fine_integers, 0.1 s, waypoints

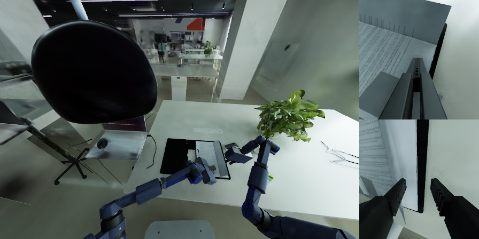R 541 -366 40, 3 32 -95, -9 -94 -32, 33. L 478 -234 27, 17 -65 -74, -97 -25 0, 0. Base. Camera 175 1 754, 78 -2 -63, -2 -100 0
54100,-36591,4020,-28086,1390,-198,3281,47845,-23396,2687,20364,-15831,7858,0,0,0,0

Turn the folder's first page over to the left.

54176,-35550,3982,-24423,1247,-362,3188,47776,-23456,2683,20549,-15755,7816,39,-36,-16,-6
